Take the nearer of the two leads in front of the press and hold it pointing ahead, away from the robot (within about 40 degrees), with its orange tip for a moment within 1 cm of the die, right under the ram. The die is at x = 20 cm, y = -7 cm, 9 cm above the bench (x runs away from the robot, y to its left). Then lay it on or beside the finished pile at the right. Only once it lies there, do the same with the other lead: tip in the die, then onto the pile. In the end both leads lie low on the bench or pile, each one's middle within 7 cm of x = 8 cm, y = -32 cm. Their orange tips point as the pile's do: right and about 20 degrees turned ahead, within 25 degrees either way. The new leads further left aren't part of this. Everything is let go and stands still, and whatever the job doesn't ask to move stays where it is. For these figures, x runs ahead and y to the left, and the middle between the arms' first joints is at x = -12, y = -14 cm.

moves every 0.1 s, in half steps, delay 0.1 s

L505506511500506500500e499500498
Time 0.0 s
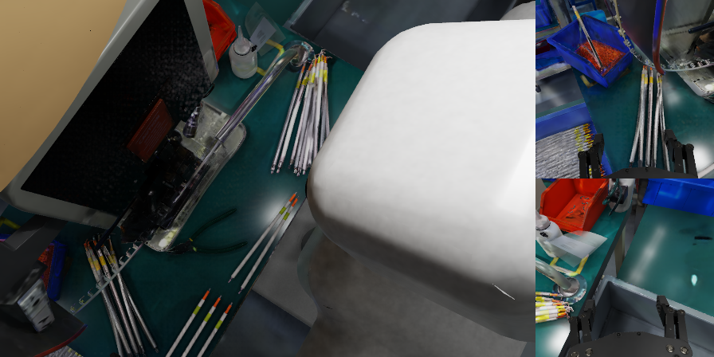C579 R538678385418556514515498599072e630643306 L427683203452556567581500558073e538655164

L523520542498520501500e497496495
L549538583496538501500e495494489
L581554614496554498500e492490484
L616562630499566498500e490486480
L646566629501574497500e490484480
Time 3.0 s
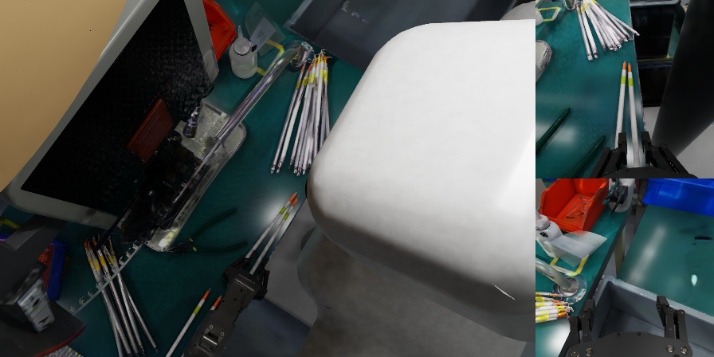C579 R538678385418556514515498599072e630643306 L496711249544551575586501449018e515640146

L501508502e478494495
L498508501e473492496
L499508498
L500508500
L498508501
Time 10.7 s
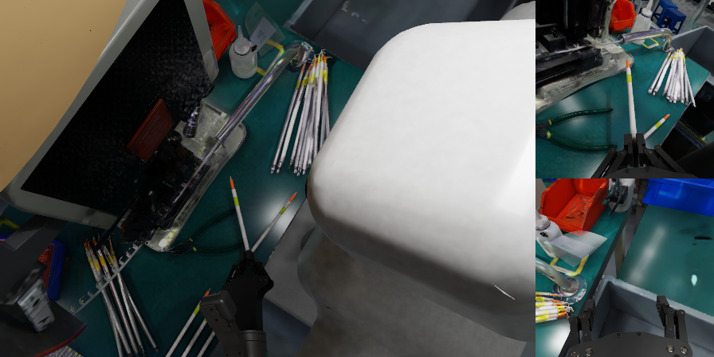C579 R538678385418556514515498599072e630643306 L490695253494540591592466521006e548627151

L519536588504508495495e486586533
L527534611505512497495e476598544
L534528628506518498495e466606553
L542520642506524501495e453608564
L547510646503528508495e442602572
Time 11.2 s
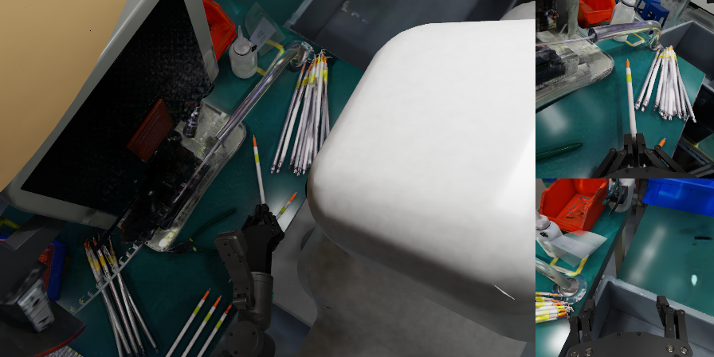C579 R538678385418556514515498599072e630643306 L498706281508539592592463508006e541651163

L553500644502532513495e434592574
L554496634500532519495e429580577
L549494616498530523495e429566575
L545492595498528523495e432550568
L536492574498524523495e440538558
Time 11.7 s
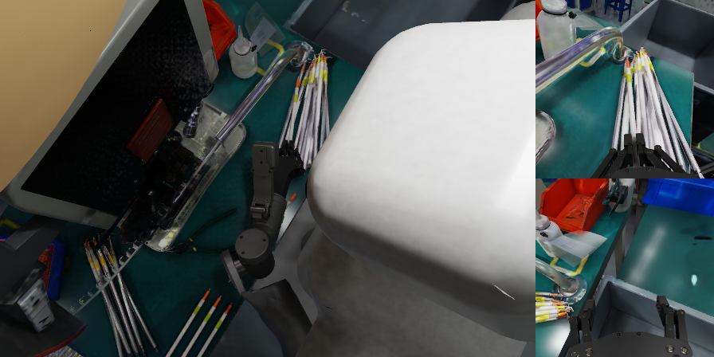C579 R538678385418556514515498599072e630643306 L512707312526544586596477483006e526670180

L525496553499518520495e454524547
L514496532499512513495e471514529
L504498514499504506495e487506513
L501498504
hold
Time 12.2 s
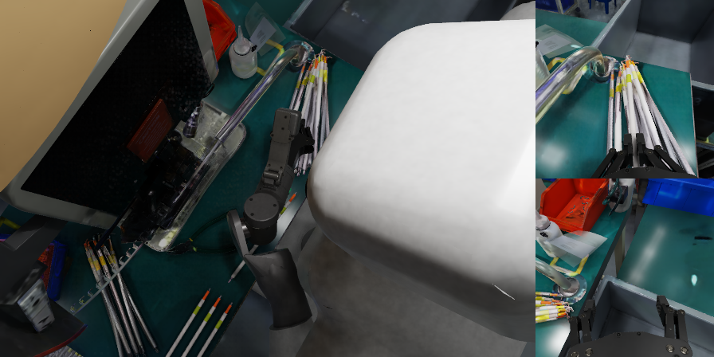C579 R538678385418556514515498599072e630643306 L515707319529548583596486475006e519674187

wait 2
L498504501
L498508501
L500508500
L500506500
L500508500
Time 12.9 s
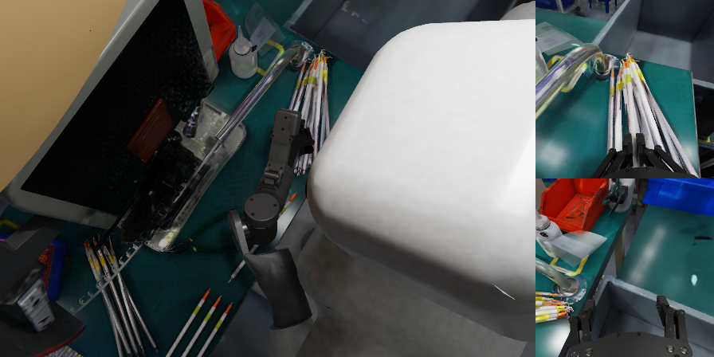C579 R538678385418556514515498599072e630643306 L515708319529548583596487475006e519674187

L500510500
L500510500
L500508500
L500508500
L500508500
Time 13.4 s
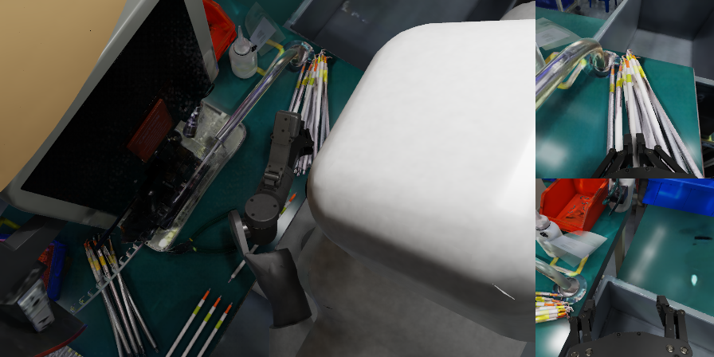C579 R538678385418556514515498599072e630643306 L515710319529548583596487475006e519674187

L500508500
L500510500
L500508500
L500500500
hold
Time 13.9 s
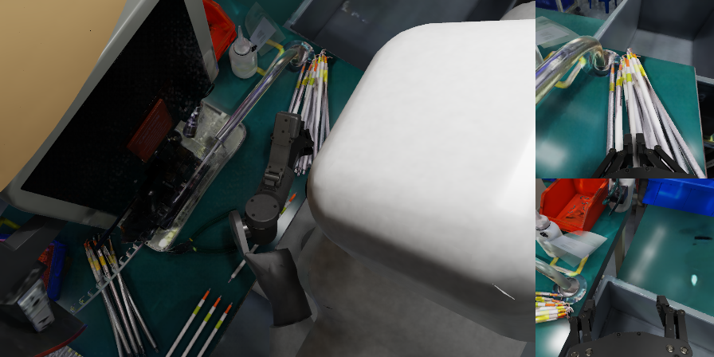C579 R538678385418556514515498599072e630643306 L516711319529548583596487474006e519674187

hold
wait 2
L500500500500500500514
L500500500500500500510
L500498500500500500507
hold
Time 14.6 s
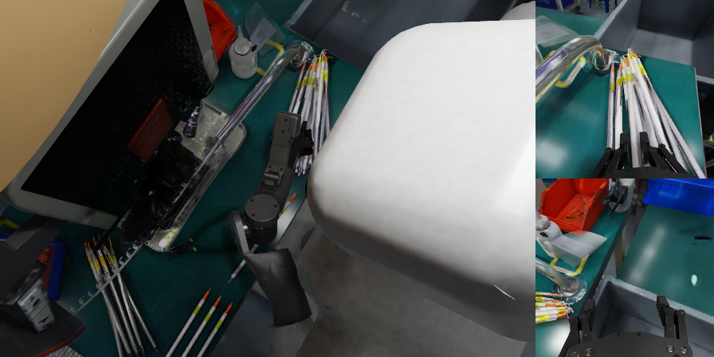C579 R538678385418556514515498599072e630643306 L516711319529548583596486475015e519674187

L499484498500500500507
L499470496500500500507
L494444476503500501505
L489426454
L491452468
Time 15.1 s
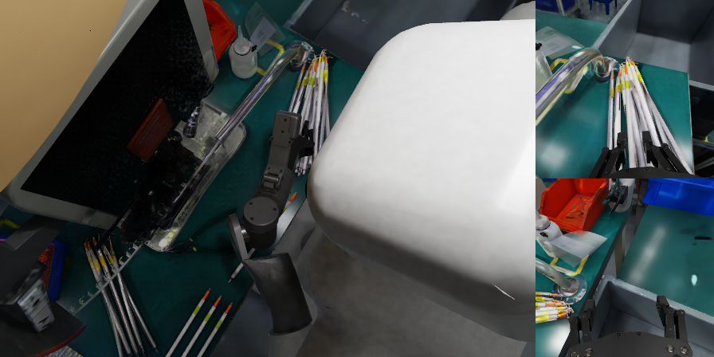C579 R538678385418556514515498599072e630643306 L514701315528548583596487475021e518673185

L496482491
hold
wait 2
L496504491499502498500e498498494
L484512468502506499500e499490477
L466522436506510498500e502478456
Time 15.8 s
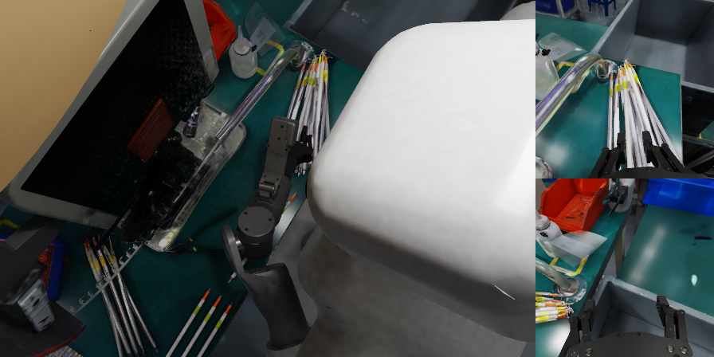C579 R538678385418556514515498599072e630643306 L513699311531546583595487472021e518671179

L450532401506514501500e503468438
L445534371503520508500e502458430
L446532351502526513500e498452427
L452526343499528517500e497448433
L459522350498528518500e495450441
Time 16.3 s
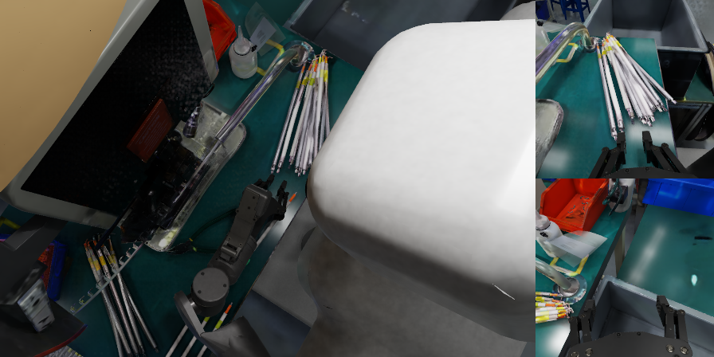C579 R538678385418556514515498599072e630643306 L502705278546545577587495451021e518662165

L470516377495524515500e493460457
L479510420495516510500e495476474
L491504468498506504500e498490489
L497502495
hold
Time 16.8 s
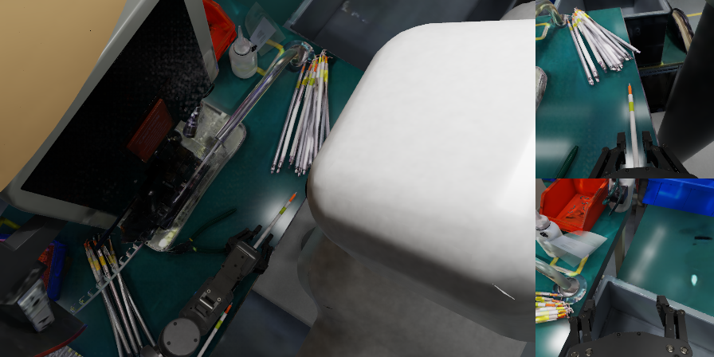C579 R538678385418556514515498599072e630643306 L498707261551550570581500441021e517655157

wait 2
L500504500
L500506500
L498508501e468480480
L498508501e458474475
L501512494
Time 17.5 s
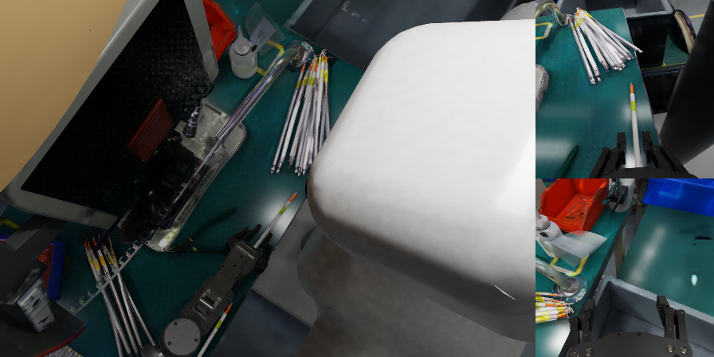C579 R538678385418556514515498599072e630643306 L498709261551550570581500441021e513653155

L501510497
L498508501e467480486
L497508502e457476482
L499510496
L502508499
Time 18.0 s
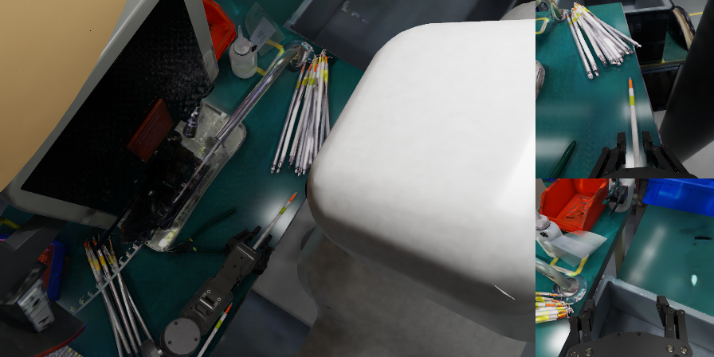C579 R538678385418556514515498599072e630643306 L498711261551550570581500441021e506649152

L500508500e480488494
L498510501e474486493
L499510498
L501508502
L498508501
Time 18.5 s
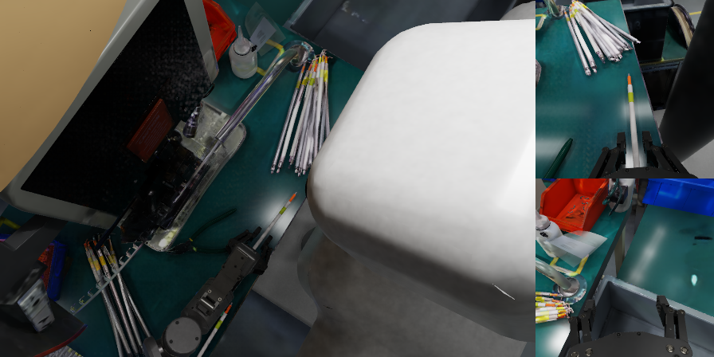C579 R538678385418556514515498599072e630643306 L498713261551550570581500441021e503648151

L498508501e487494499
L498510501e484494498
L500500500
hold
hold
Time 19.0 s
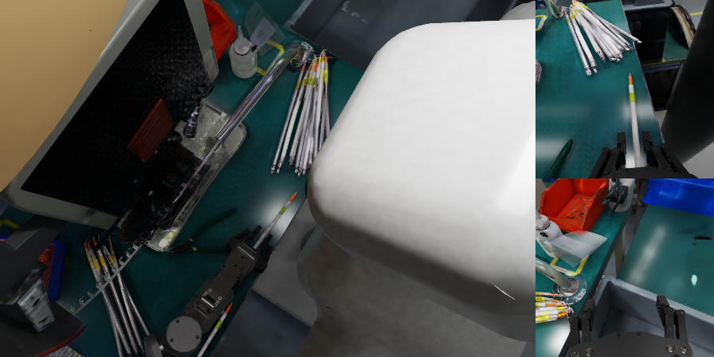C579 R538678385418556514515498599072e630643306 L498713261551550570580500441021e501647151

hold
L500502500502500499479
L500502500502500499479
L500500500500500500489
L501500502500500500495
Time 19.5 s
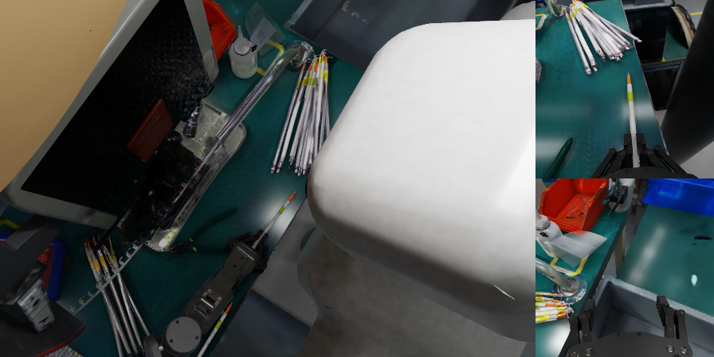C579 R538678385418556514515498599072e630643306 L498714261551550570581500441006e501647151

L501500502500500500495
L500500500500500500495
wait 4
L497484499502496499495
L494468499501492497495
L487472499500480493495
L482480498502470489495
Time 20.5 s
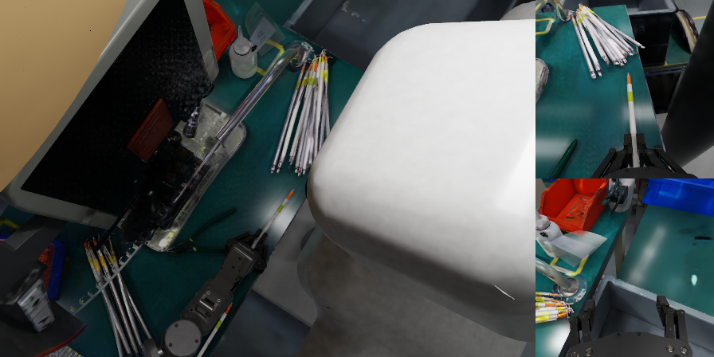C579 R538678385418556514515498599072e630643306 L496709262547548574585499447006e503644149

L484484494503466486495
L485484495500466486495
L485484495500466486495
L482482495503466486495
L482484495503466486495
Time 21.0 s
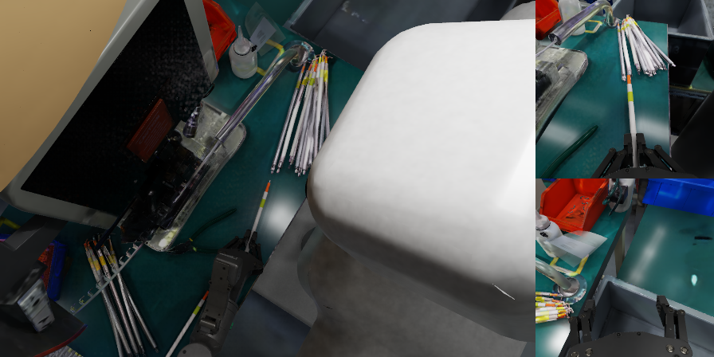C579 R538678385418556514515498599072e630643306 L491704261527541587596488475006e514639145

L482484495501466487495
L483484497500466486495
L483482497502466484495
L483482497503466486495
L482484495501464487495
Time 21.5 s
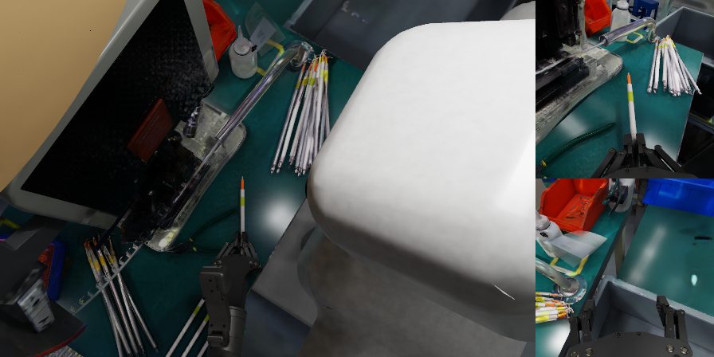C579 R538678385418556514515498599072e630643306 L485700261503537593597477506006e528635146

L482484495501464487495
L483482497503466486495
L483482497503466486495
L482482495503466486495
L483482497502466484495
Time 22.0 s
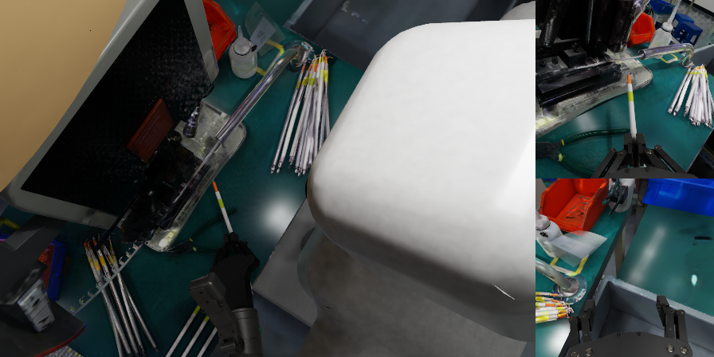C579 R538678385418556514515498599072e630643306 L480695260478536590587466535006e542630149

L483482497502466484495
L493488500502480492495
L500496500501494497495
hold
hold
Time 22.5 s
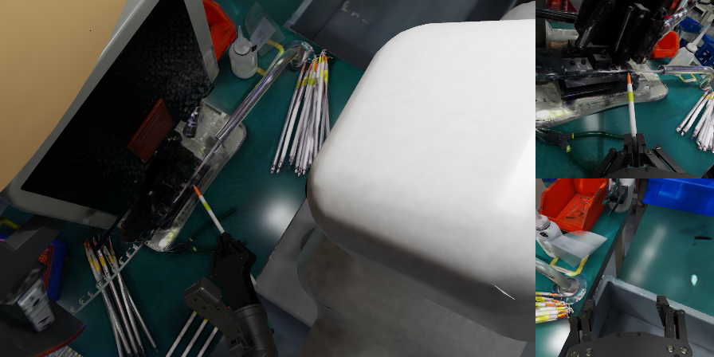C579 R538678385418556514515498599072e630643306 L478693259467537587578460547006e549628152

hold
L499502503
L497502507
L497500509
L494500509
L494500509
L495500510
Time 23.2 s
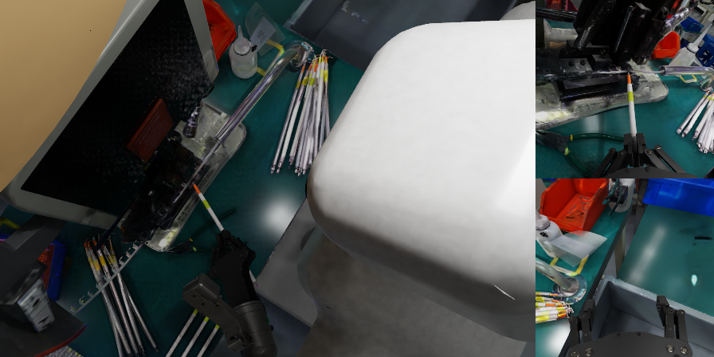C579 R538678385418556514515498599072e630643306 L477693261467538586578460548006e549630153

L497500509
L495500508
L495500508
L494500509
L497500507
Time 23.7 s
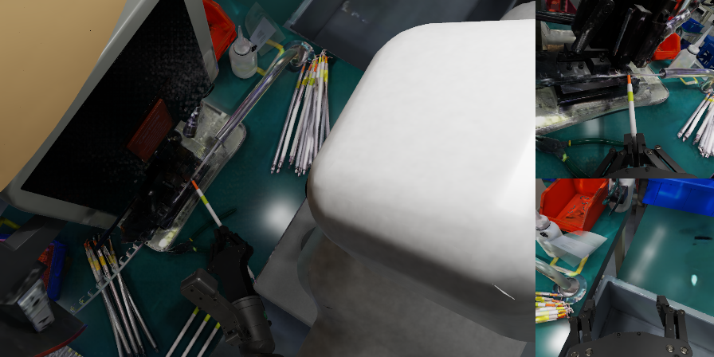C579 R538678385418556514515498599072e630643306 L476694263467538586578460548006e548632153

hold
hold
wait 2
L509500496499512503495e485494488
L538496485495536510495e457476464
L559492473490554514495e436458449
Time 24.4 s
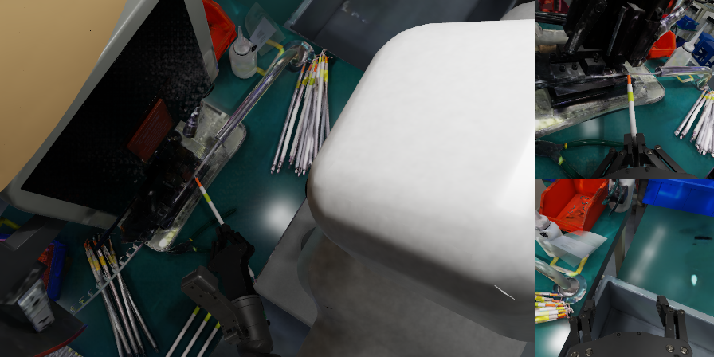C579 R538678385418556514515498599072e630643306 L480693262476537590585463538006e545631151

L552496473490546511495e443462461
L522498486496522505495e472482483
L507500496
hold
hold
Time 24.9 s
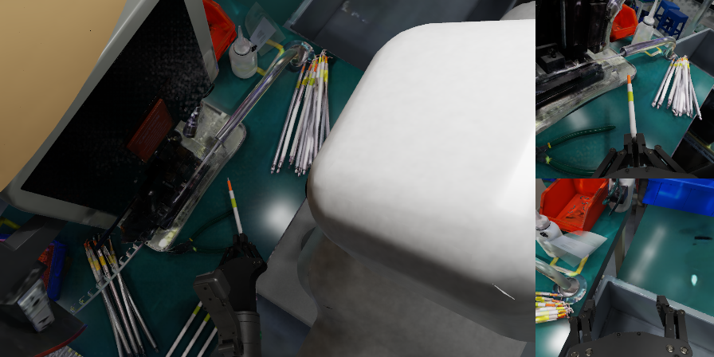C579 R538678385418556514515498599072e630643306 L486692259493540591592468521006e537628146

hold
L502502503e501504502
L504514514501498497495e503520508
L506528532501498494495e502546518
L511538553500500493495e500570529
L517540577502504492495e493588540
L529538600505508492495e484600553
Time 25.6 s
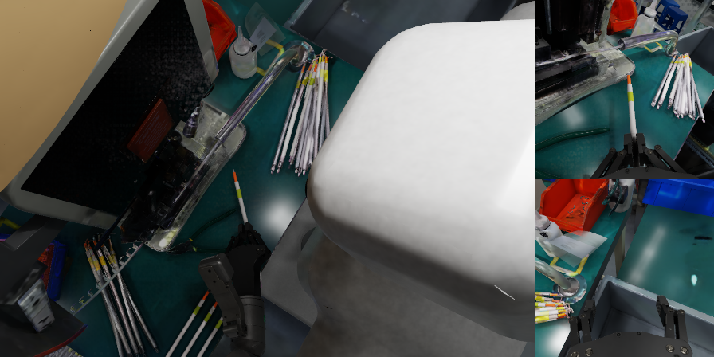C579 R538678385418556514515498599072e630643306 L489700269496541591591463521006e536639152

L541534621506514494495e475604564
L554524637505520497495e461606576
L563510645504526502495e450600585
L572500644503530508495e440590591
L576494634502534513495e434578593
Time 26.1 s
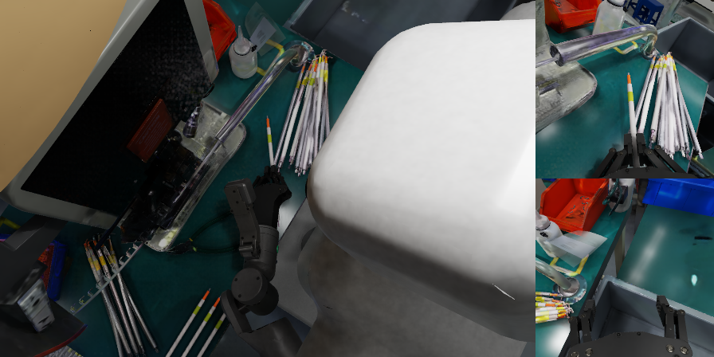C579 R538678385418556514515498599072e630643306 L504708301513541590593462503006e527663169

L575490618499534517495e433562591
L566490598499530520495e436548585
L555492574500528522495e443532570
L538496551499522520495e457520554
L522496531499512513495e472512535
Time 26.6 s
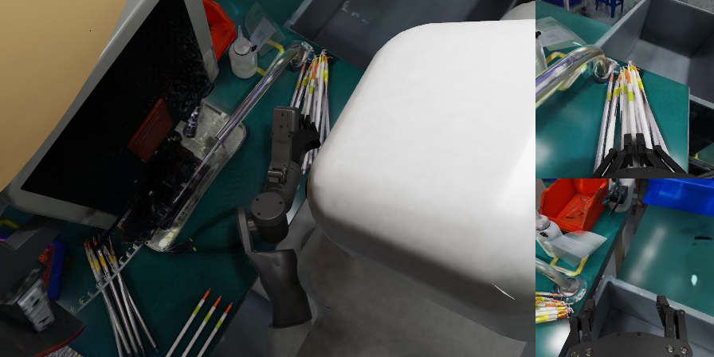C579 R538678385418556514515498599072e630643306 L520707323528547584595478480006e514675187

L509496513e488504515
hold
hold
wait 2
L500504500
L500506500
